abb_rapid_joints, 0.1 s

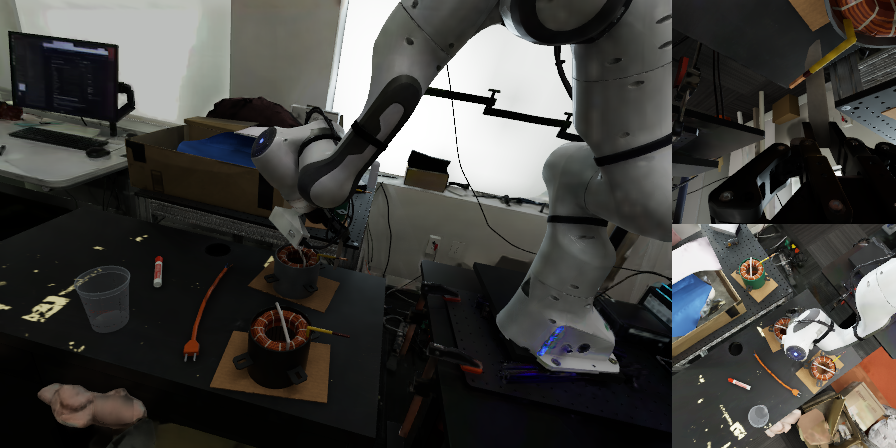R joints 18 31 -25 -119 -23 116 146, 432 -170 174, -50 -48 -72, 67 -74 2, 19. Camera 406 577 572, 6 -90 -44, -98 -14 16
MoveAbsJ [18.3,31.1,-25.1,-119.5,-22.8,116.2,145.9], vmax, fine, tool0;
g_MoveTo 18.9;

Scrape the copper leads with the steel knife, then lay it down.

MoveAbsJ [18.3,34.8,-24.0,-114.5,-21.9,113.4,144.7], vmax, fine, tool0;
g_MoveTo 0.0;
